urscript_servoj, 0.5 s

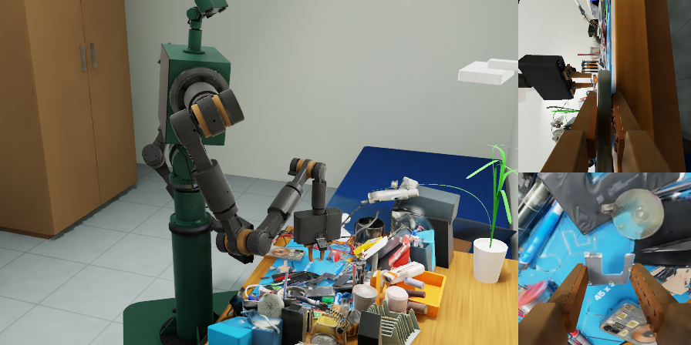R joints 118 -92 47 95 15 -113 -47, 354 -250 57, 0 0 -100, -100 -7 0, 29. L joints -63 -113 116 -59 69 -46 75, 214 -89 10, 43 -90 0, 0 0 -100, 8. Base. Head -30 60. Camera -170 -1791 922, 20 92 -34, 98 -22 0
servoj([2.0615, -1.6100, 0.8189, 1.6638, 0.2598, -1.9716, -0.8194]) # right
rq_move(153) # right
servoj([-1.0993, -1.9705, 2.0262, -1.0275, 1.1962, -0.7970, 1.3067]) # left
rq_move(228) # left
set_base([0.000, 0.000, 0.0000])
set_head([-0.5223, 1.0453])

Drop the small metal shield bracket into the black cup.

servoj([2.1270, -1.7706, 0.9007, 1.5660, 0.1581, -2.0458, -0.4790]) # right
rq_move(191) # right
rq_move(255) # left
set_base([0.000, 0.000, -0.0004])
set_head([-0.5205, 1.0444])
